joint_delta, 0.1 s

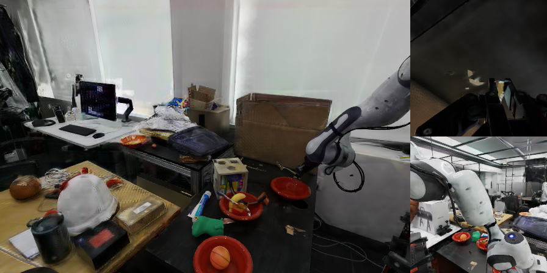R joints -46 74 14 -85 -1 182 -31, 613 -399 43, 40 -11 -91, 26 97 0, 15. Camera 244 584 604, 71 -61 -35, -65 -76 1

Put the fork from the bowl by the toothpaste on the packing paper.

R507543504545498511497485
